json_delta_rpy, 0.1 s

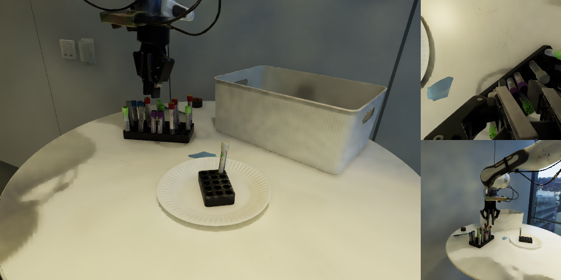R 519 39 144, -11 5 -99, 39 92 0, 30. Camera -57 -355 346, 83 34 -44, 39 -92 3

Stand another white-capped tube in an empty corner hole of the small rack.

{"arm": {"position": {"x": 3.0, "y": 7.7, "z": -2.3}, "rotation": {"roll": 0.0, "pitch": -0.1, "yaw": -0.3}, "grip": 0.34}}
